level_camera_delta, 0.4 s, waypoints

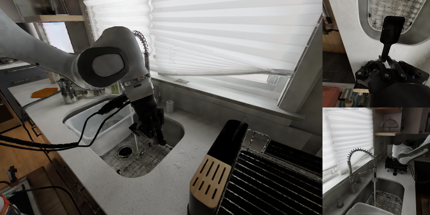R -18 341 354, 29 94 -18, 51 1 86, 23. Camera 479, -1 52 85, 100 2 0

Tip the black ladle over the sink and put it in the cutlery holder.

R490470505480501469477
